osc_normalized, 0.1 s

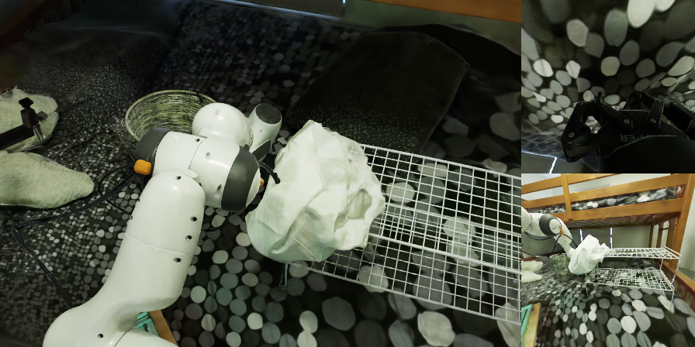R 541 -488 55, 33 8 -94, -22 97 1, 88. Camera -340 -49 1144, 58 -34 -74, -50 -87 0

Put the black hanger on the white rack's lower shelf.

[-0.001, 0.003, 0.001, 0.000, 0.000, 0.000, -1.00]
